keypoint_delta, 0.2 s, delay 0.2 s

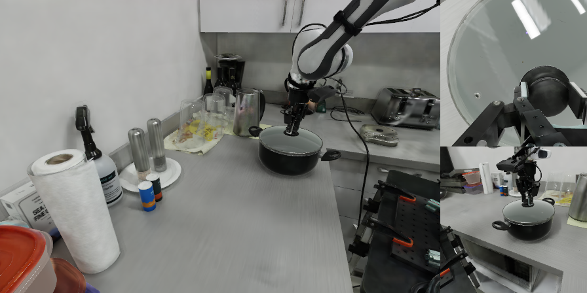R 286 336 766, 0 100 1, -75 1 -66, 45. Camera 492, 0 48 88, 100 -1 0

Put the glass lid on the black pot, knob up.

R501504495469502471529500525
